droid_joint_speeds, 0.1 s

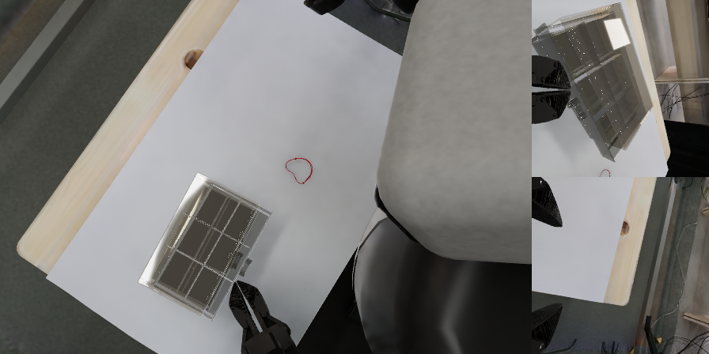R joints 11 -9 -12 -133 46 73 69, 370 -346 198, 54 14 -83, 25 -97 1, 92. L joints 57 16 1 -112 0 -7 -16, 194 186 90, 74 -40 -55, -47 -88 0, 0. Camera 171 131 1032, 9 -15 -98, -85 -53 0

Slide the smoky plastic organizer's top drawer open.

[0.00, 0.00, 0.00, 0.00, 0.00, 0.00, 0.00, 0.00, -0.13, 0.30, -0.16, -0.02, 0.25, 0.16, 0.26, 1.00]
